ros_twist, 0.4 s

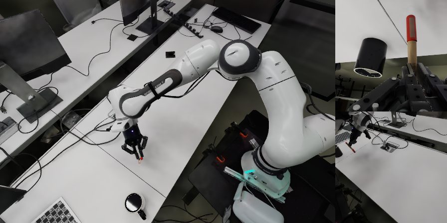R 402 395 130, -66 26 -71, -23 -96 -14, 11. Camera 138 455 929, 39 -35 -85, -67 -74 0

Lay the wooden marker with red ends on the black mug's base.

twist: {linear: {x: -0.037, y: 0.032, z: 0.027}, angular: {x: 0.13, y: -0.58, z: 0.31}}
gripper: {position: 0.000}
